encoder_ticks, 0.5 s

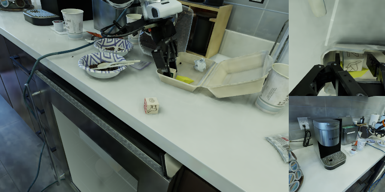R joints 8 58 -49 -79 31 136 37, 684 -401 23, 8 -36 -93, 97 23 0, 51. Camera 206 -681 299, 65 51 -57, 66 -74 9
2136,2712,1495,1149,2399,3594,2467,51

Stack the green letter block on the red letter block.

2136,2713,1496,1149,2399,3595,2466,10
